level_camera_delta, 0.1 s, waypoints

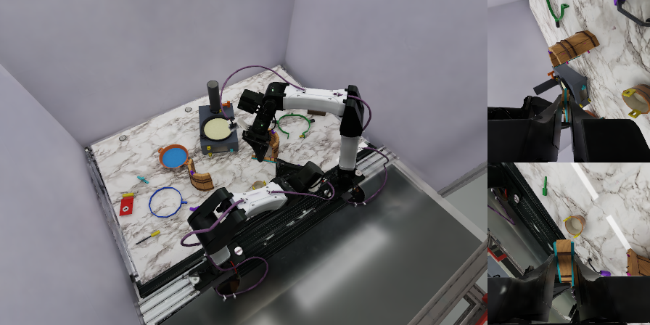R 55 767 515, -34 83 -45, 9 50 86, 27. L 140 780 490, 9 51 86, -16 86 -49, 10. Camera 940, 0 85 53, 100 0 0

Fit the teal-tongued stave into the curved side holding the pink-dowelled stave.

R500499500500500500514 L500500499500500498490
